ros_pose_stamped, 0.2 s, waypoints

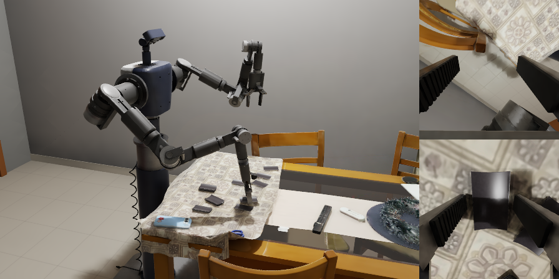R 583 -147 10, 16 7 -98, 39 -92 -1, 62. L 462 382 309, -5 -1 -100, -67 -74 4, 75. Camera 950 -1673 869, -32 88 -34, 94 35 0
right_pose: {position: {x: 0.5828, y: -0.1468, z: 0.0100}, orientation: {x: -0.976, y: -0.197, z: -0.086, w: 0.021}}
right_gripper: {position: 0.0625}
left_pose: {position: {x: 0.4618, y: 0.3819, z: 0.3087}, orientation: {x: 0.932, y: -0.360, z: -0.021, w: 0.015}}
left_gripper: {position: 0.0748}

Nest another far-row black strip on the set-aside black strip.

right_pose: {position: {x: 0.5835, y: -0.1467, z: 0.0105}, orientation: {x: -0.978, y: -0.190, z: -0.084, w: 0.018}}
right_gripper: {position: 0.0493}
left_pose: {position: {x: 0.4616, y: 0.3822, z: 0.3087}, orientation: {x: 0.932, y: -0.361, z: -0.021, w: 0.015}}
